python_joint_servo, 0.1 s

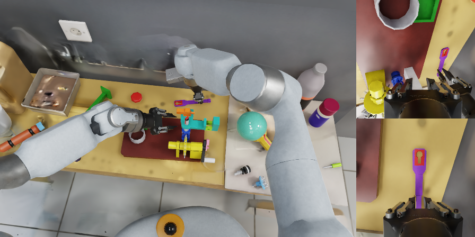R joints 25 82 -117 44 54 -30 -50, 639 -228 13, 4 -22 -98, 99 -15 8, 19. L joints -11 -60 74 -81 144 -6 -27, 535 -95 82, 17 -70 -69, 92 -14 37, 32. Camera 84 -4 991, 45 -10 -89, -23 -97 0
right.servo_j([0.428, 1.427, -2.037, 0.763, 0.944, -0.516, -0.877])
right.gripper.move(0.019)
left.servo_j([-0.185, -1.051, 1.297, -1.415, 2.519, -0.097, -0.470])
left.gripper.move(0.032)

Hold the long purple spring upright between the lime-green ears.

right.servo_j([0.431, 1.423, -2.036, 0.772, 0.944, -0.517, -0.873])
right.gripper.move(0.000)
